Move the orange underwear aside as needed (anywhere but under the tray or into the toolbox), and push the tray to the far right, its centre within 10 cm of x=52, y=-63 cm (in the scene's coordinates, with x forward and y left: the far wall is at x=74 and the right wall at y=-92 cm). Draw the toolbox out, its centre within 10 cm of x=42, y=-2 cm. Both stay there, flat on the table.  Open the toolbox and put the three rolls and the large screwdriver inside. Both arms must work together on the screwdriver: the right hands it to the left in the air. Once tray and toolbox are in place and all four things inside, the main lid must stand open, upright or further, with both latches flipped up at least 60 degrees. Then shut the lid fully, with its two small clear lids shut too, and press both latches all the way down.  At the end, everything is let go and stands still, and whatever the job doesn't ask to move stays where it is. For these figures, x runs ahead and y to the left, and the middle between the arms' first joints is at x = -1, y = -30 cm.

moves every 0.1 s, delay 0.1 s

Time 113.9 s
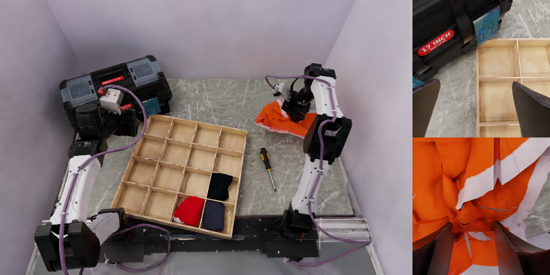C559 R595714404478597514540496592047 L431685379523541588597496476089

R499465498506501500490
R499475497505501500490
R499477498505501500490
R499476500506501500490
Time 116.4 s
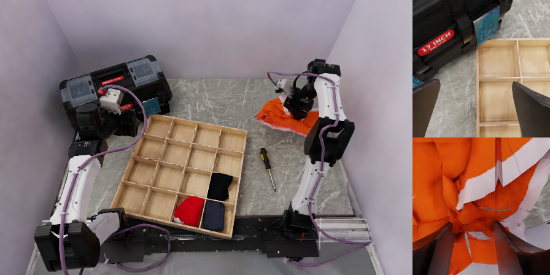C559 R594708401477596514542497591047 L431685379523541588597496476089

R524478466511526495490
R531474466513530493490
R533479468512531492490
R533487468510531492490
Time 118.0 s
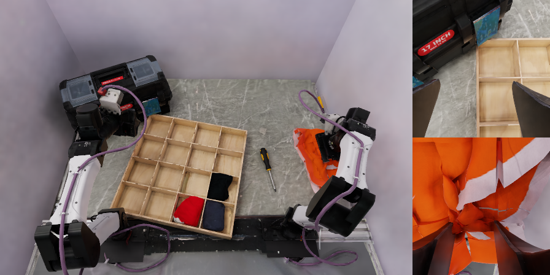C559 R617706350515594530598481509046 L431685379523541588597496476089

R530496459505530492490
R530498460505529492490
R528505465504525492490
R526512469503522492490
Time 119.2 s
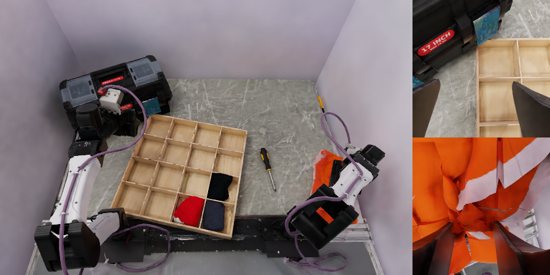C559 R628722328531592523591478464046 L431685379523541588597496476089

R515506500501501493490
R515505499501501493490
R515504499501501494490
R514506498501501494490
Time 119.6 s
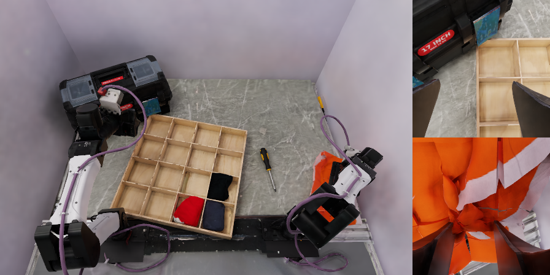C559 R629725328532592524591477464046 L431685379523541588597496476089

R513506498500501494490
R512505499501501495490
R511502499501501495490
R512500500501501495490
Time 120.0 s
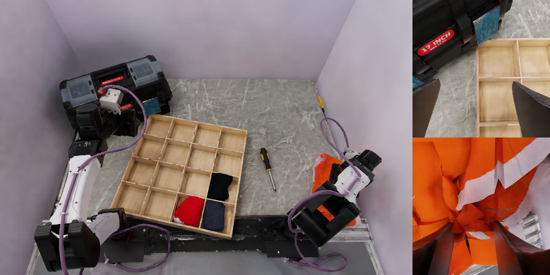C559 R630728328533592523590477463046 L431685379523541588597496476089

R511499500501500495516
R510498500500500495516
R510498499500500495516
R509498498500501495500
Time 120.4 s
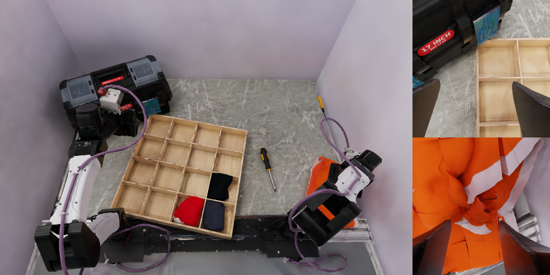C559 R630728328533591524590477464060 L431685379523541588597496476089

R508499498500501496500
R505499498500501497500
R504498498
R502498498
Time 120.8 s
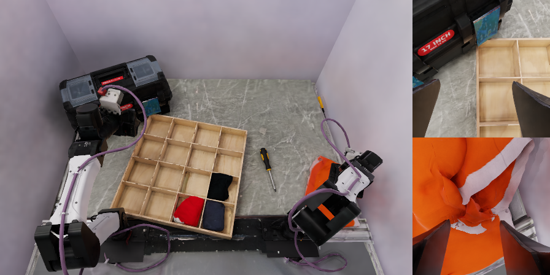C559 R632728328535590525590475463061 L431685379523541588597496476089

R501499498
hold
hold
hold
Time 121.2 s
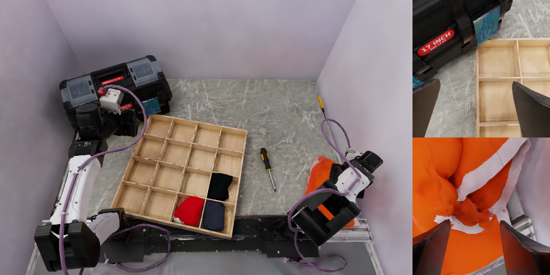C559 R632728328537590524589474463061 L431685379523541588597496476089

hold
hold
hold
hold
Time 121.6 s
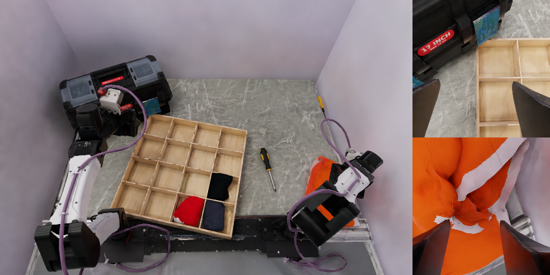C559 R632728328537590524589473463061 L431685379523541588597496476089

hold
R497491501 L504502494499502501495
R496483501 L508505487497504502495
R492469502 L515510476494508504484
R491455505 L521513466493512507487
R491451508 L523515463492514507491
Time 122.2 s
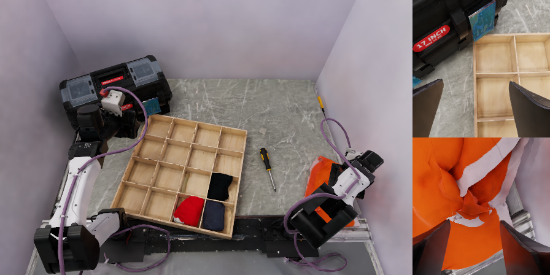C559 R631724327537590524589473463061 L433686376525544586596497474077

R482460511499499502500 L524518460490515508487
R473472511497498505500 L524522459489515508488
R469481511496498507500 L523523460489515508491
R465488515496497507500 L522523459489515508487
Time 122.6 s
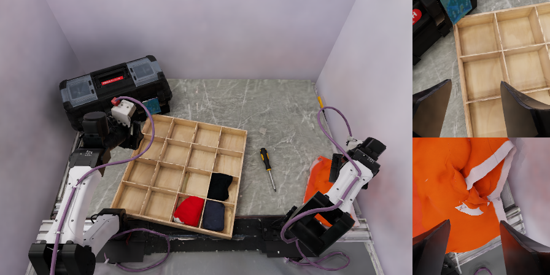C559 R627713331536589526591473467061 L440689365533551579592501461061

R464494519496497507500 L520521459489514509487
R461499522496496507500 L519521459489513509491
R461502524496497507500 L519522459489513509487
R462501525497497506500 L517523459489512510487
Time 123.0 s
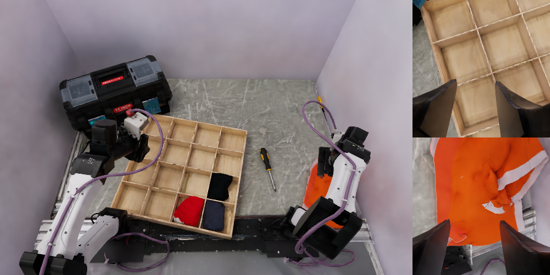C559 R616712338528593525595477477061 L448693354541559569585503447047

R462500526497497506500 L516523459489512510491
R462500527497497506500 L515523459489512510487
R462500527497498506500 L514522460489511510487
R462500528497498505500 L513521461489510510491
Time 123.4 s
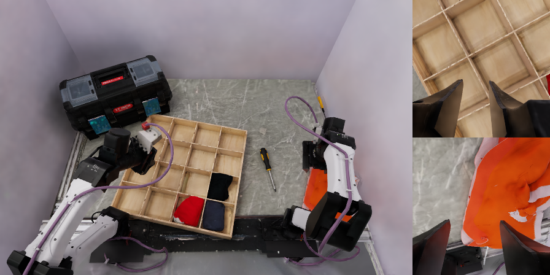C559 R604714345520595524597482486061 L455697343546568557575504434029

R461500528498497505500 L514521461488509509487
R461500528498497505500 L513521462489508509488
R461501528498497506500 L512521462489507509491
R460501529498496507495 L512522464489507509487
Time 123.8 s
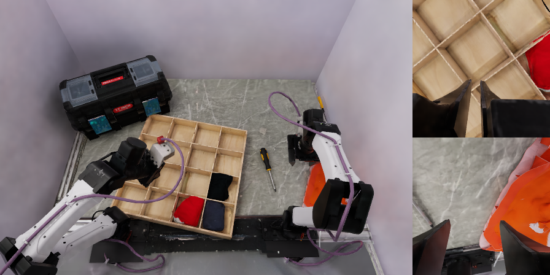C559 R592716353515597521599486494061 L462701331549576544563504423012

R458501530497496507495 L511522466489506509488
R457501531498495508500 L510523468490506509494
R458501530498495507500 L505526477492503508500
R462501525498496507500 L499525487495500506500
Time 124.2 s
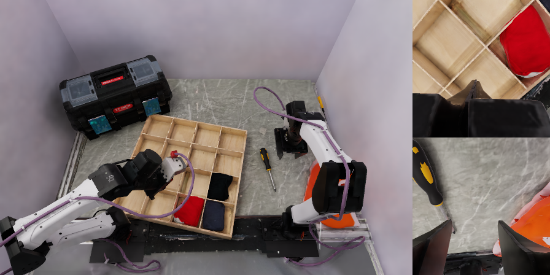C559 R581718361509598519600491502057 L468706321548582531553501415000

R467500522499497506500 L496523496497497504500
R471499519499498506500 L498516500500497501500
R475498516499498505500 L502511502
R480498514499499505500 L503507503502498498500
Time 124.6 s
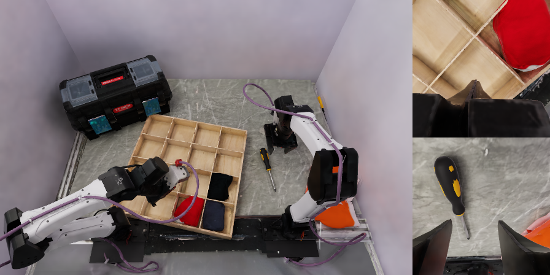C559 R573720367504598517600495507057 L466714317542587526553500415000

R482498511499499504500 L503503503502498498500
R484498509499499504500 L503501503
R483498509499499503500 L503500502
R483498509499499503500 L502500502
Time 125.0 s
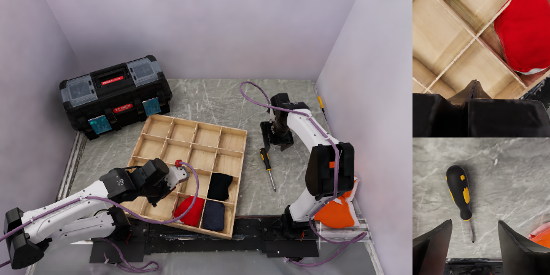C559 R570720369502599516600496509057 L467715318543586527554500416000

R483498509499499503500 L502500501
R484498508499499503500 L502500501
R487497507499499503500
R489497505
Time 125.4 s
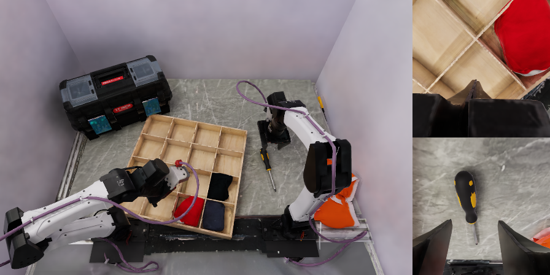C559 R568721371501599516599497511057 L467716318543586528554500416000

R491496504
R492496503
R492497503
R492497503
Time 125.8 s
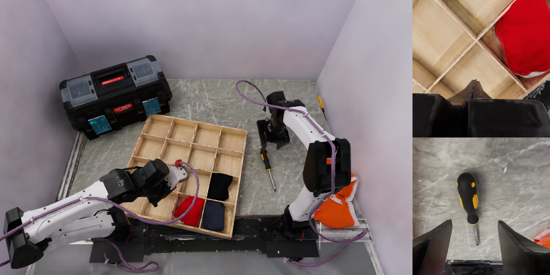C559 R567721372500599516599498511057 L467715318543586528554500416000

R493497502
R495499499
R498500498
R500500498
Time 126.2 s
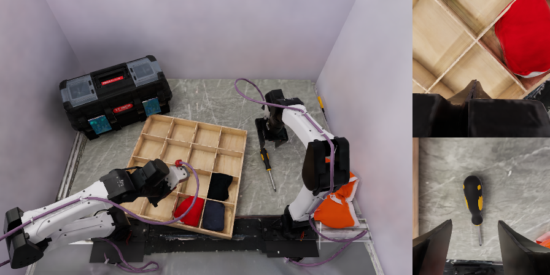C559 R565720373499599516599500511057 L467715318543586528554500416000

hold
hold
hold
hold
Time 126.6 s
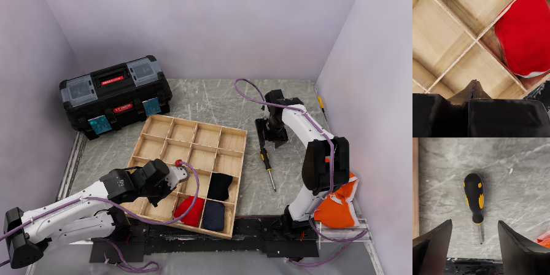C559 R565720372499599515599500511057 L467715318543586528554500416000

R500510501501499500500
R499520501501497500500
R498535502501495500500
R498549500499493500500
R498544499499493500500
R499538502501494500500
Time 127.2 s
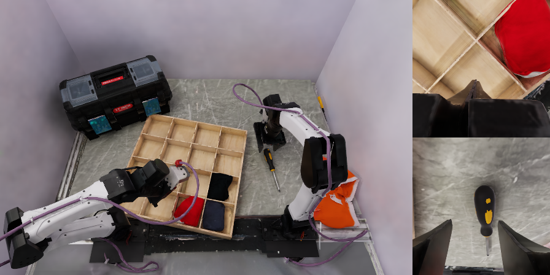C559 R565728372498599514599500512057 L467715318543586528554500416000

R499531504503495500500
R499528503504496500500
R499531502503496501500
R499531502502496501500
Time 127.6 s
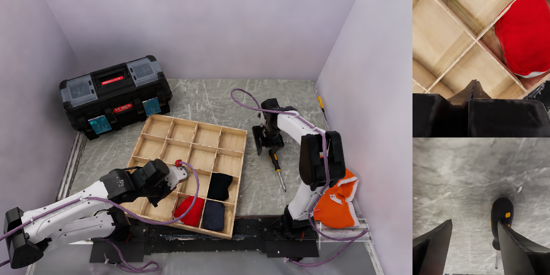C559 R565732372499599515599499514057 L467715318543586528554500416000

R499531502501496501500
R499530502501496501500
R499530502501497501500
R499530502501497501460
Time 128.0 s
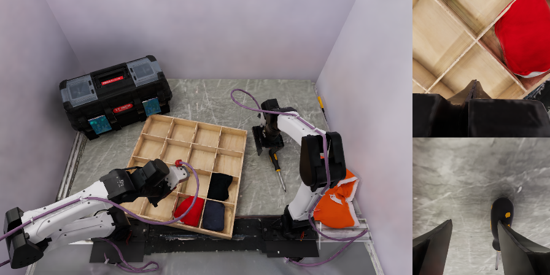C559 R565732372499599515599499514057 L467715318543586528554500416000

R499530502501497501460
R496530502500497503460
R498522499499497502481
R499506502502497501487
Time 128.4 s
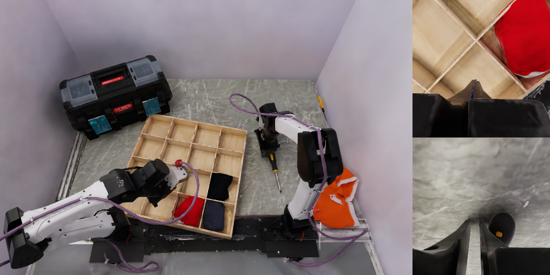C559 R565739372499599514599499516006 L467715318543586528554500416000

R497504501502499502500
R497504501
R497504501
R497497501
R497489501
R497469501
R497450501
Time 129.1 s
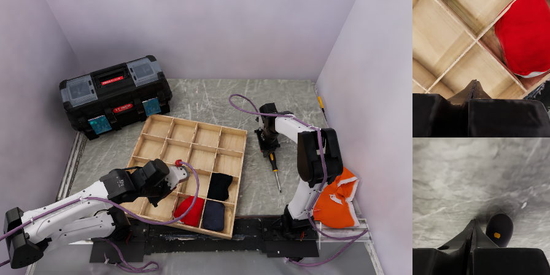C559 R565739372499599514599498517000 L467715318543586528554500416000

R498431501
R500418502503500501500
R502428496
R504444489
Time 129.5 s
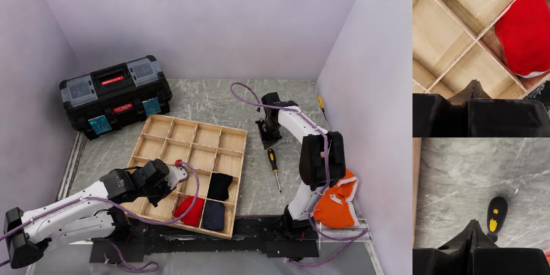C559 R563724376496598517599501517000 L467715318543586528554500416000

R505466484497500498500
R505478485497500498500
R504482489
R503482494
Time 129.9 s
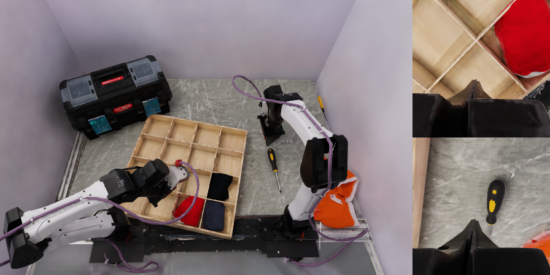C559 R564717374497599514599501517000 L467715318543586528554500416000

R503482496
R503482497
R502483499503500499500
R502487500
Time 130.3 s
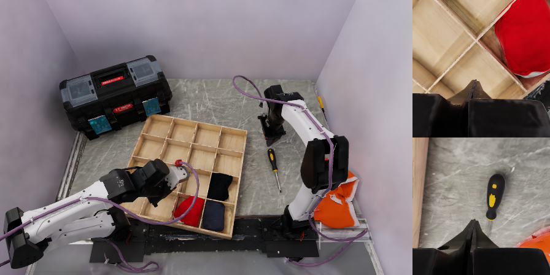C559 R564715373497599514599501517000 L467715318543586528554500416000

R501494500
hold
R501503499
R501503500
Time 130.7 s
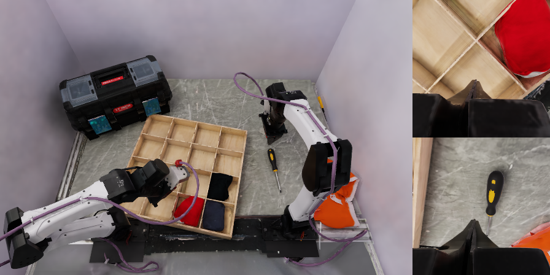C559 R564712373496599516599501517000 L467715318543586528554500416000

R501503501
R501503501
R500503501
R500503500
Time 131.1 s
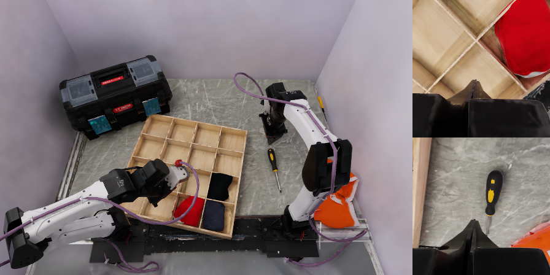C559 R564712373497599516599500517000 L467715318543586528554500416000

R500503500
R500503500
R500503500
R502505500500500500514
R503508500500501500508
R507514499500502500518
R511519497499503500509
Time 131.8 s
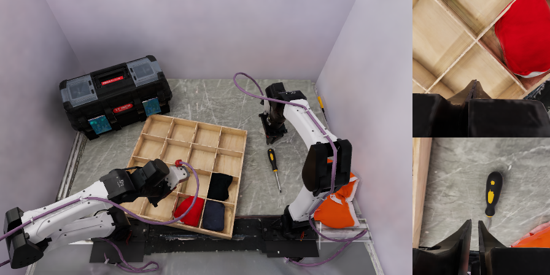C559 R564712373497599516599500517010 L467715318543586528554500416000

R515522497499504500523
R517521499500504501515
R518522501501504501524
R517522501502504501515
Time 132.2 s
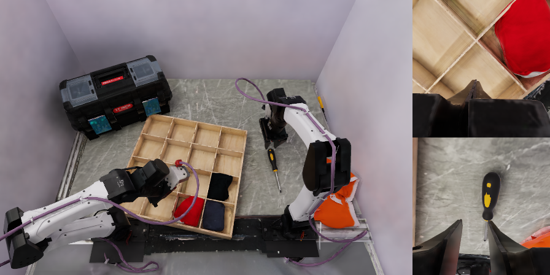C559 R567718371498599514599500515034 L467715318543586528554500416000

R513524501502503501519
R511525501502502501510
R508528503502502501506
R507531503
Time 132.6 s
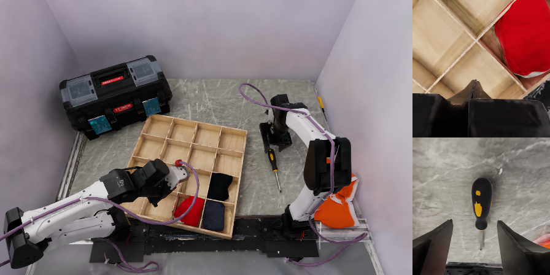C559 R570725371498599514599500512055 L467715318543586528554500416000

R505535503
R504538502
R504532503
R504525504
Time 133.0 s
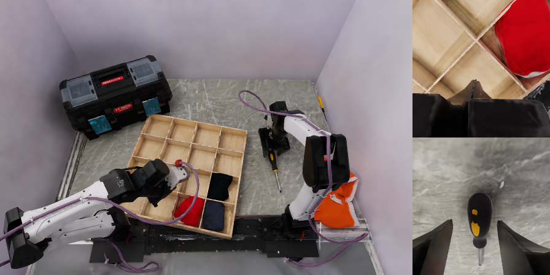C559 R571735370498599514599500512055 L467715318543586528554500416000

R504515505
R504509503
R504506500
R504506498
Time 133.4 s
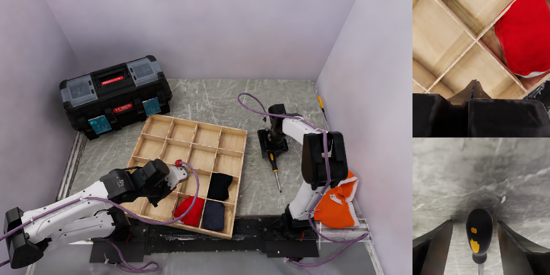C559 R571738372498599516599500512055 L467715318543586528554500416000

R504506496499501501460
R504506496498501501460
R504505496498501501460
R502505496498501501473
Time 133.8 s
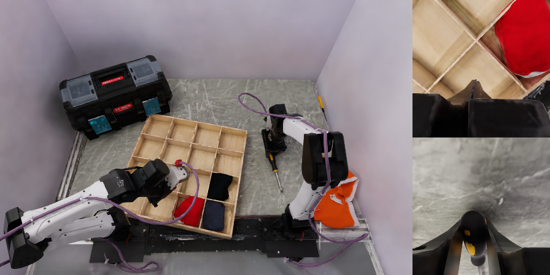C559 R571739372498599517599500511027 L467715318543586528554500416000

R502505496498500500473
R502505496498500500473
R502497496
R502490496
R502470496
R502450496
R502432499
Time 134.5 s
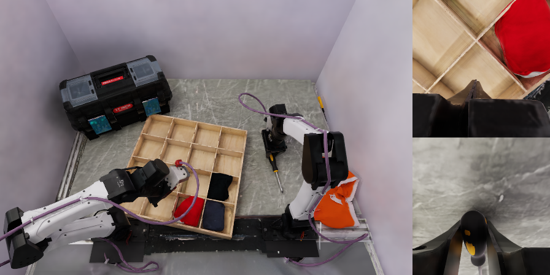C559 R571737371498599514599500511028 L467715318543586528554500416000

R501421502
R501432498
R502448491
R502470487497501500490
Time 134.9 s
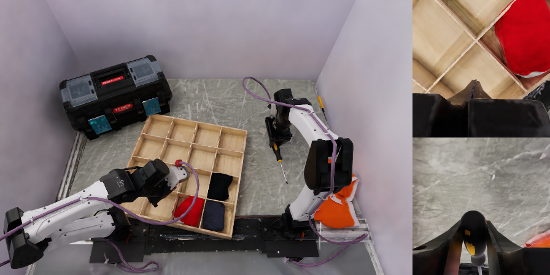C559 R571719375498598518599500511028 L467715318543586528554500416000

R502481488497501500490
R501485493
R501485498
R501485500
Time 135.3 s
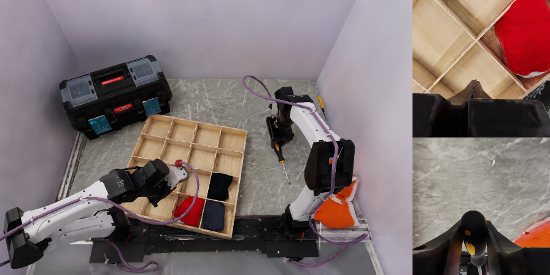C559 R572716371498599513599500511028 L467716318543586528554500416000

R500485501503501501490
R500486502503501501490
R500489502
R500495501
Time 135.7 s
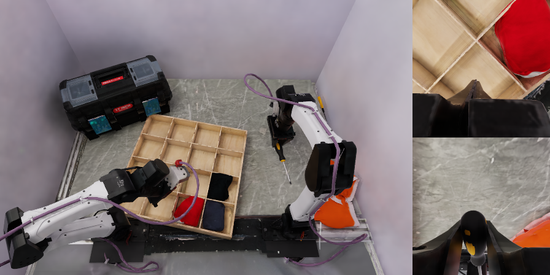C559 R572713372498599515599500511028 L467716318543586528554500416000

R500500499
R499502499
R499502500
R499502500
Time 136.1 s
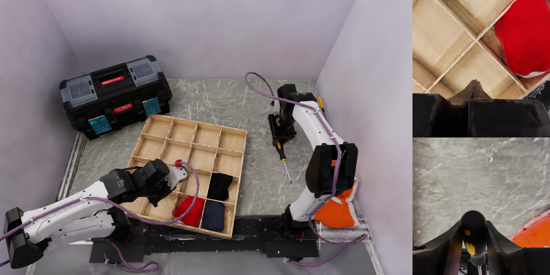C559 R572712372498599516599500511028 L467716318543586528554500416000

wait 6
R503500496500497500490 L502506502
R505497492500494500490 L504513503
R512492482500487500490 L507525505
R517487473500480500490 L512533509
R522484464499475500490 L515534511502500497500
R522484460498471500490 L517531513503500495500
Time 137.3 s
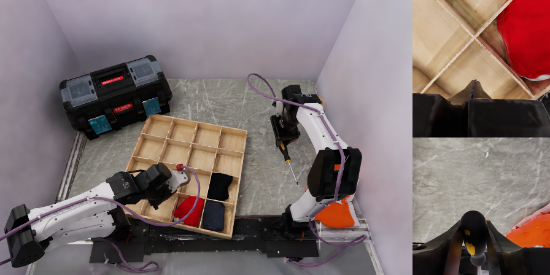C559 R575709369497598517598500519028 L466724317540588526554500416000

R521486459497469500490 L520519514504500494500
R520488458496468500490 L522509515505500493500
R520489458495468500490 L525499517505500492500
R519489458495468500490 L524496516504500493500
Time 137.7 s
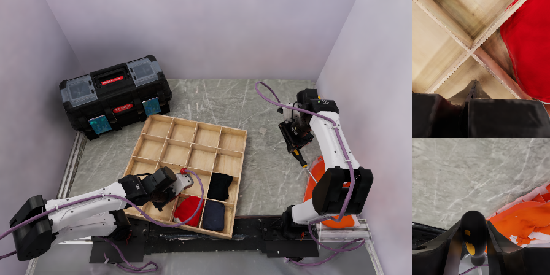C559 R583703359494598518591498542028 L468733319539589525554500416000

R514493464495472501490 L525495516504500495500
R510496470495476501490 L529493517503501495500
R503501479495483502490 L536490520504501495500
R499505486496488502490 L544485524504502493500
